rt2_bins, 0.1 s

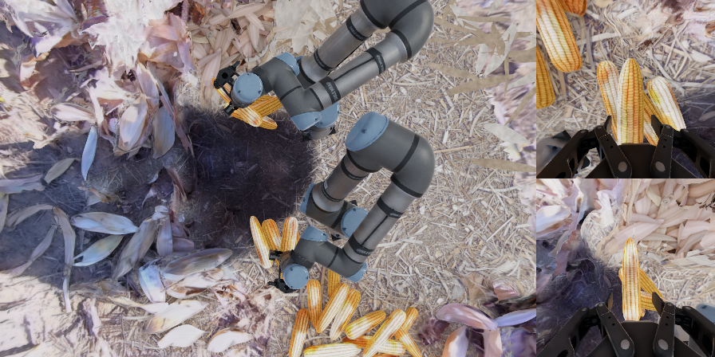R 281 -321 213, 11 -18 -98, -86 -51 -1, 78. L 264 263 72, 2 -8 -100, 90 -44 5, 78. Camera 282 29 1469, -2 -5 -100, -96 27 1

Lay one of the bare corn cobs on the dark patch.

0 128 128 128 128 128 128 30 128 128 127 128 127 128 147
